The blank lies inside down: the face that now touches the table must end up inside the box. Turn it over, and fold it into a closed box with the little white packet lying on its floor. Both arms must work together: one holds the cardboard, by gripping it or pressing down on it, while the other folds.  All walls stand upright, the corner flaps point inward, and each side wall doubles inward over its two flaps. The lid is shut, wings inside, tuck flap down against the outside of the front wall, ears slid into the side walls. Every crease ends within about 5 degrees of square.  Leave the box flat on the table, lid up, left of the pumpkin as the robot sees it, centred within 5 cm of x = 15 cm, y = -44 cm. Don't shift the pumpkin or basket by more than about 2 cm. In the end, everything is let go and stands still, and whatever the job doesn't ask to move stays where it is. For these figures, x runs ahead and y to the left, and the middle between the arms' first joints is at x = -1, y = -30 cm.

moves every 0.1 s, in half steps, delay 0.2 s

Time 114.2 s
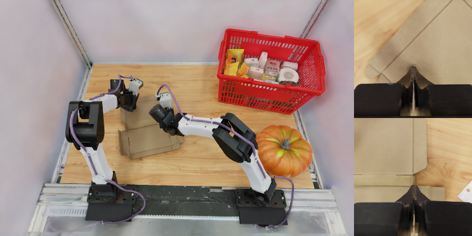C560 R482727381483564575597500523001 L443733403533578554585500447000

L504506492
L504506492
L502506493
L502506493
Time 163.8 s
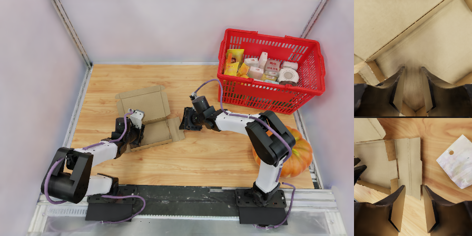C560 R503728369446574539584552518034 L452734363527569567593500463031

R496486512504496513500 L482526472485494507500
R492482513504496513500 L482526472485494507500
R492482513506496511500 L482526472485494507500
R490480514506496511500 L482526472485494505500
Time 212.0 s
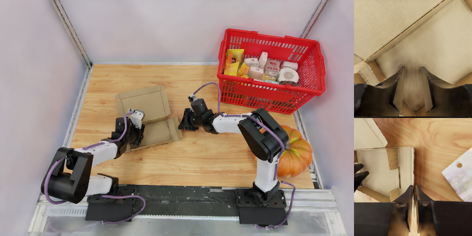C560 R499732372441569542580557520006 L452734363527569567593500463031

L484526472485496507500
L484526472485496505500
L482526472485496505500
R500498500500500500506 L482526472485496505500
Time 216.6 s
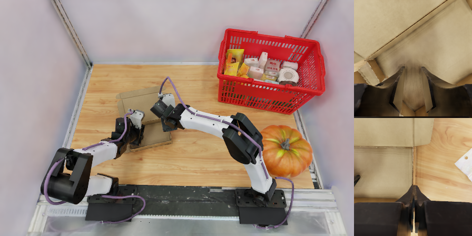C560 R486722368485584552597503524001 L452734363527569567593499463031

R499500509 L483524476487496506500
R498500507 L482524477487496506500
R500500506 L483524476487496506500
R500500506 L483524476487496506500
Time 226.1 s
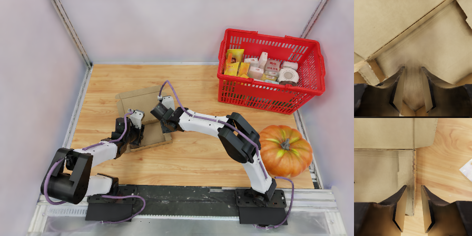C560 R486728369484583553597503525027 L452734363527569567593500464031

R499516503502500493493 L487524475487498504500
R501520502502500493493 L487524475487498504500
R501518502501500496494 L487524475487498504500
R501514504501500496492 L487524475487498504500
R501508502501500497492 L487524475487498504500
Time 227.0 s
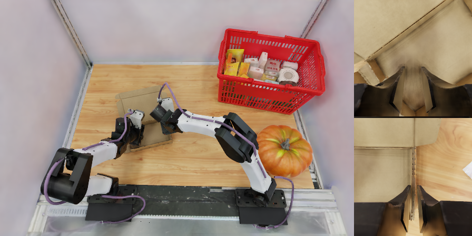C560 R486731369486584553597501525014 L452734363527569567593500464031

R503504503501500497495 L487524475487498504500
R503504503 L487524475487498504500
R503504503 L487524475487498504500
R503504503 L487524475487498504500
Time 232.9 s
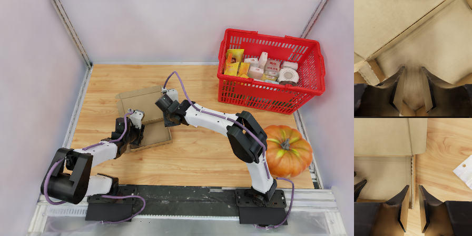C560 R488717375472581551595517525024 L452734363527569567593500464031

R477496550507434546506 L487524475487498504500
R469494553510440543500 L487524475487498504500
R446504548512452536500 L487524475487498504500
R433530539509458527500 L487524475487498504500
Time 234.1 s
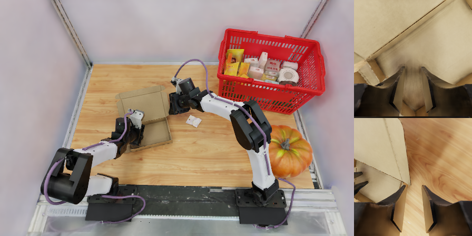C560 R488722389440571536577540550030 L452734363527569567593500464031

R485500501504492505500 L487524475487498504500
R494502500 L487524475487498504500
L487524475487498504500
L487524475487498504500
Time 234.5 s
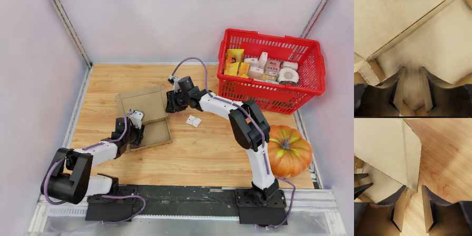C560 R485721390434567535572541556030 L452734363527569567593500464031

R501504497 L487524475487498504500
R501504497 L487524475487498504500
L487524475487498504500
R502504499 L487526475487498504500
R501504497 L487526475487498504500
R502502499 L487524475487498504500
L487524475487498504500
L487522475487498504500
L487524475487498504500
R502508499498508494500 L487524475487498504500
R500514500498514488500 L487524475487498504500
R505514496499520479500 L487524475487498504500
R508510493500526475500 L487524475487498504500
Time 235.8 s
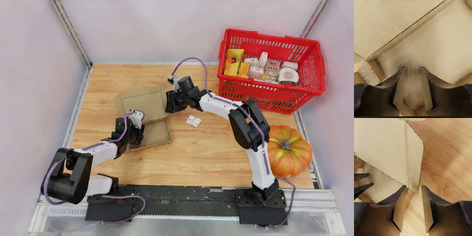C560 R485721391436567536573540555030 L452734363527569567593500464031

R511502488502530468500 L487524475487498504500
R513498489504536463500 L487524475487498504500
R509492490507538459500 L487524475487498504500
R507492489509540457500 L487524475487498504500
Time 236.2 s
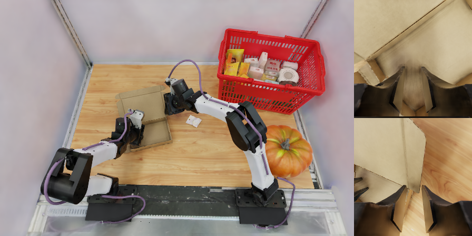C560 R484723389449574543583530547030 L452734363527569567593500464031

R513504487506540454500 L487524475487498504500
R521512487505540452500 L487524475487498504500
R522514490505540452500 L487524475487498504500
R523512492506538454500 L487524475487498504500
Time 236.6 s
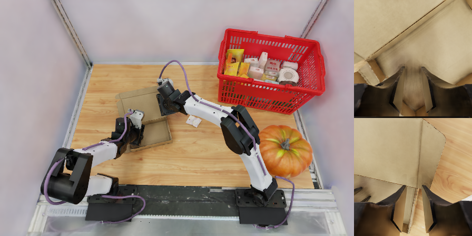C560 R479720387468579553592513536030 L452734363527569567593500464031

R504504499507532466500 L487524475487498504500
R496500501508524474500 L487524475487498504500
R501498502507518483500 L487524475487498504500
R502496506505510490500 L487526475487498504500
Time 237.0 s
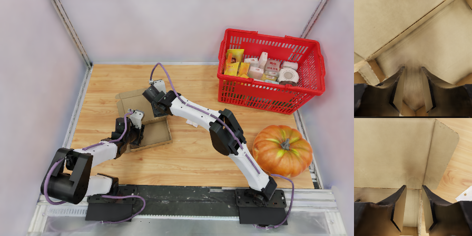C560 R475721387486580559597499525030 L452734363527569567593500464031

R504494507505506496500 L487524475487498504500
R505494509506504498500 L487524475487498504500
R515496506 L487524475487498504500
R523496505503504497500 L487524475487498504500
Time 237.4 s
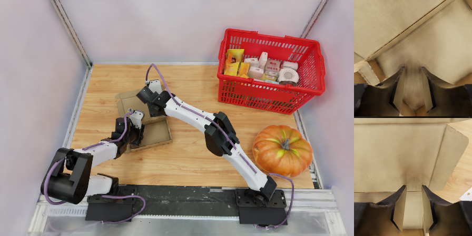C560 R473720388488579560597497523030 L452734363527569567593500464031

R529496505 L487524475487498504500
R533486504501504496500 L487524475487498504500
R532474508 L487524475487498504500
R532466508 L487524475487498504500
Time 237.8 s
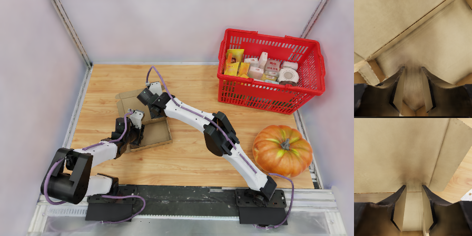C560 R474724387490580559597495523030 L452734363527569567593500464031

R534464506 L487524475487498504500
R528460509 L487524475487498504500
R521456512505502503500 L487524475487498504500
R517458513505502503500 L487524475487498504500
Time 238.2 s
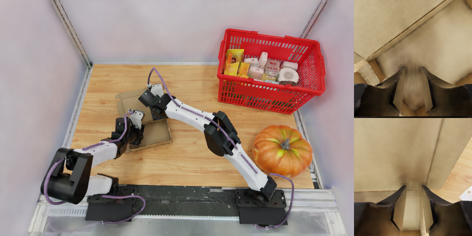C560 R477725386491581558597494522030 L452734363527569567593500464031

R516460511 L487524475487498504500
R516460511 L487524475487498504500
R516460511 L487524475487498504500
R514462510 L487524475487498504500
R512470504 L487524475487498504500
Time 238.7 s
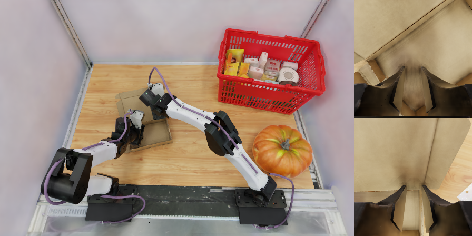C560 R477724387491580559597495522030 L452734363527569567593500464031

R508488499 L487524475487498504500
R504506494 L487524475487498504500
R504518494 L487524475487498504500
R504518494 L487524475487498504500
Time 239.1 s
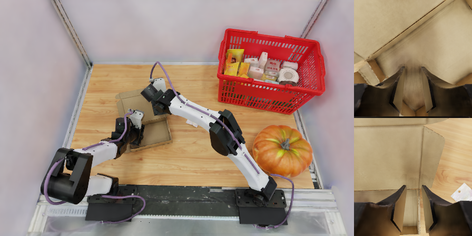C560 R478718388489578561598497521030 L452734363527569567593500464031

R503516497 L487524475487498504500
R501516497 L487524475487498504500
R502514499 L487526475487498504500
R500512500 L487524475487498504500
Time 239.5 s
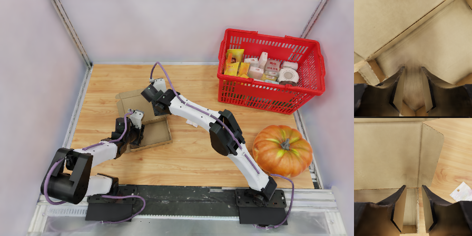C560 R479718388490579560598496521030 L452734363527569567593500464031

R501512502 L487524475487498504500
R501510502 L487524475487498504500
R501510502 L487524475487498504500
R486498503500490513500 L487524475487498504500
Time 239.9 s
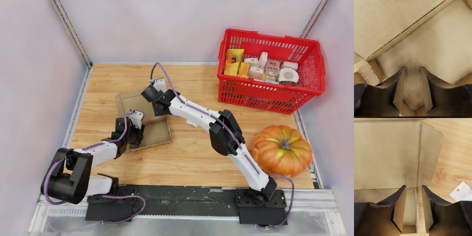C560 R479719388491579560598495521030 L452734363527569567593500464031

R474486505500478525500 L487524475487498504500
R478474499500468536500 L487524475487498504500
R480436503501462548500 L487524475487498504500
R481404506503458560507 L487524475487498504500
R475392508506454568507 L487524475487498504500
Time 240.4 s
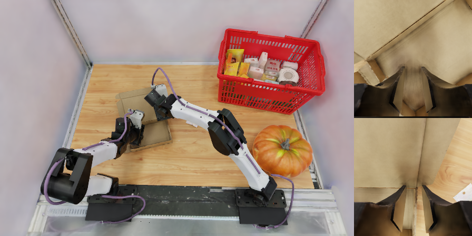C560 R482728384484583554595499530030 L452734363527569567593500464031

R480412509502450567507 L487524475487498504500
R485436505498448564500 L487524475487498504500
R490458514496452558500 L487524475487498504500
R494468519498456556500 L487524475487498504500
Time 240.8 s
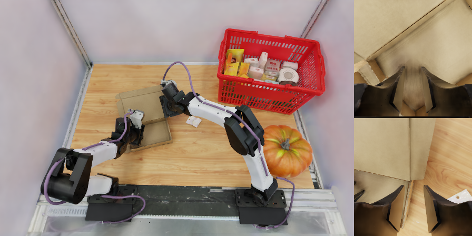C560 R486720386457577547587522543038 L452734363527569567593500464031

R477466520500462549505 L487524475487498504500
R458468519503464546505 L487524475487498504500
R446478514504470537505 L487524475487498504500
R445498512501476527500 L487526475487498504500
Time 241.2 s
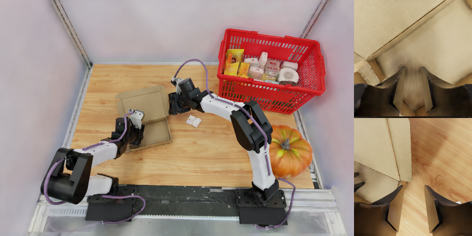C560 R490722391440570538577539551043 L452734363527569567593500464031

R445496506501480521500 L487524475487498504500
R442476505504484518500 L487524475487498504500
R450458502508490516500 L487522475487498504500
R456454502508494512500 L487524475487498504500
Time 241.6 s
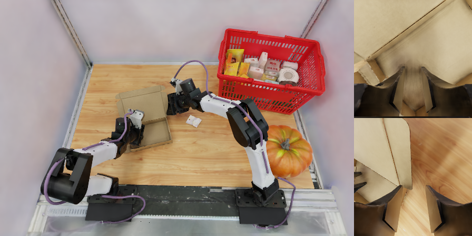C560 R487728391434569532572544554044 L452734363527569567593500464031

R456450489508496510500 L487526475487498504500
R454442484509496508500 L487526473487498504500
R458442487510496509500 L487524475487498504500
R466442493508496510500 L487524475487498504500
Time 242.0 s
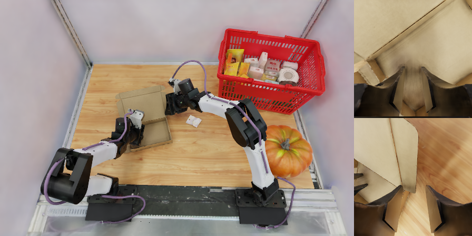C560 R484727390435568533572543555044 L452734363527569567593500464031

R472440499506496513500 L487524475487498504500
R476438504506498513500 L487524475487498504500
R476438504506496513500 L487524475487498504500
R476438504507496515500 L487524475487498504500
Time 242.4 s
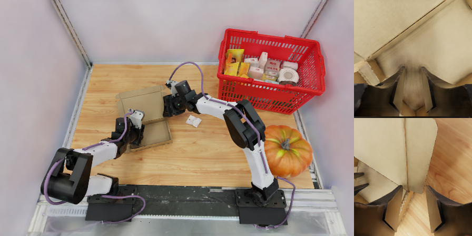C560 R483727389435569533572541556044 L452734363527569567593500464031

R476440504507496515500 L487524475487498504500
R479448501506496513500 L487524475487498504500
R483466499503496509500 L487524475487498504500
R488488496502496506500 L487524475487498504500
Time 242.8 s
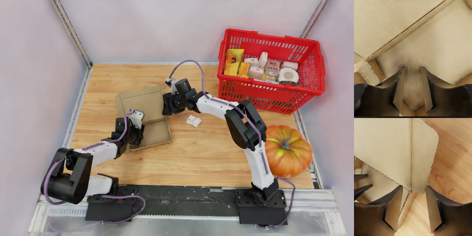C560 R482721390433566535571542556044 L452734363527569567593500464031

R492502496 L487524475487498504500
R494508496 L487524475487498504500
R497508497 L487524475487498504500
R499508498 L487524475487498504500
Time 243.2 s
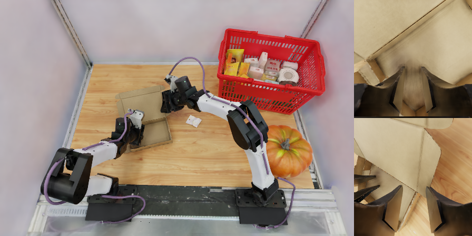C560 R480719390431564534569544557044 L451734363526569567593500464031

R502510499 L487524475487498504500
R504512499 L487526475487498504500
R506512500 L487524475487498504500
R506514498 L487524475487498504500
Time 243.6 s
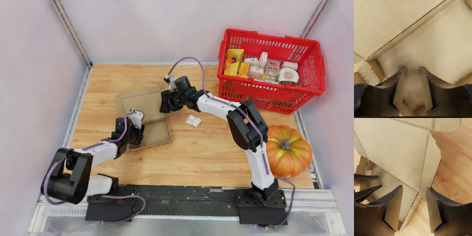C560 R479718389430563534568544558044 L451734363526569567593500464031

R506512498 L487524475487498504500
R506514498 L487524475487498504500
R513516500 L487524475487498504500
R522516501497498497500 L487524475487498504500
R539502497 L487524475487498504500
R556484496500496500500 L487524475487498504500
R565480504501496502472 L487524475487498504500
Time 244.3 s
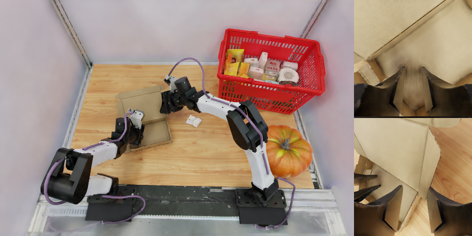C560 R480720388430563533568545559044 L451734363526569567593500464031

R567472517504496505472 L487524475487498504500
R546482537504498507463 L487524475487498504500
R531506540504498505482 L487524475487498504500
R500530536501498504491 L487524475487498504500
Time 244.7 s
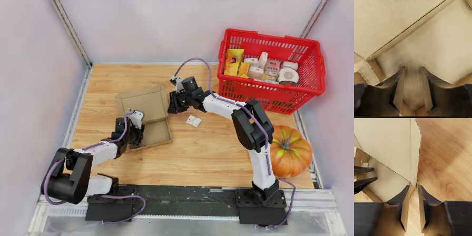C560 R488719390429563532567546558010 L451734363526569567593500464031

R476550536499496503500 L487524475487498504500
R471550527499500496500 L487524475487498504500
R481536519499506490500 L487524475487498504500
R494510506502516482500 L487524475487498504500
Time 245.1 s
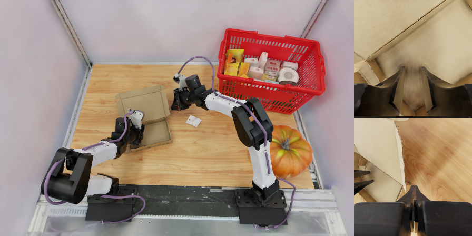C560 R488724394428562531567547558000 L451734363526569567593500464031

R497492503506526475500 L487524475487498504500
R504492499505534465500 L487524475487498504500
R512484498507540459500 L487524475487498504500
R515470501511544456500 L487524475487498504500
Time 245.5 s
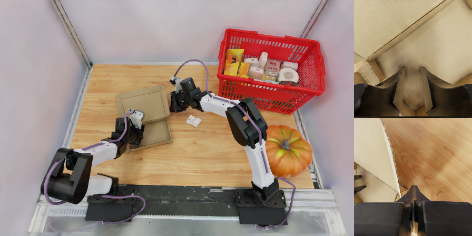C560 R486728392437569536574540554000 L451734363526569567593500464031

R520464504512546456500 L487524475487498504500
R523462505514546455500 L487524475487498504500
R522464503514544455500 L487524475487498504500
R520472504513542458500 L487524475487498504500
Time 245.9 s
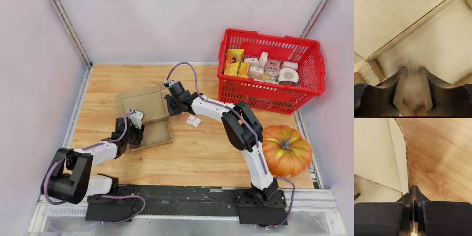C560 R484726390457577547587523543000 L451734363526569567593500464031

R520486502511540456500 L487524475487498504500
R515506506508534461500 L487524475487498504500
R514520504505530465500 L487524475487498504500
R520524504501522472500 L487524475487498504500
